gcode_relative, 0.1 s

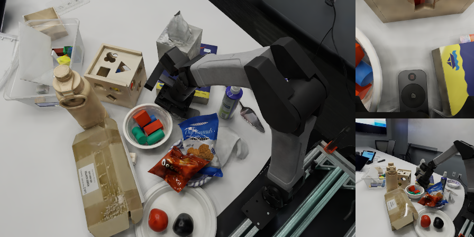R 384 20 14, 32 18 -93, 45 -89 -2, 56. Camera 102 268 701, 34 -29 -89, -64 -77 0

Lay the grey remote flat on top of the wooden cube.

G91 G1 X-0.4 Y0.5 Z0.7 A0.1 B0.0 C0.0 S31.8
